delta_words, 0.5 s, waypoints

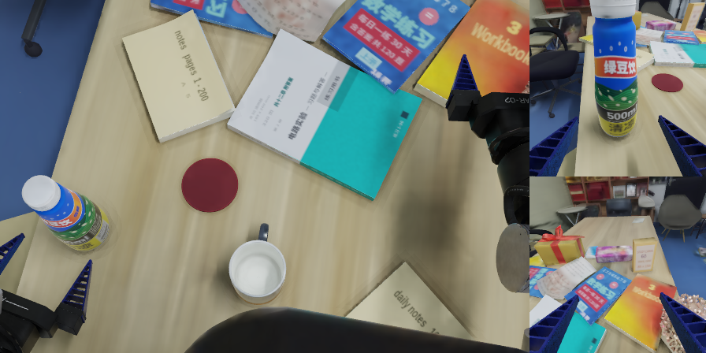R 304 646 364, 1 26 97, 100 3 -2, 103. L -291 792 151, 34 28 90, 94 1 -35, 103. Camera 883, 0 95 31, 100 0 0

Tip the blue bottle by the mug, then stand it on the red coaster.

L right 21 down 19 away 63 tipaway 0
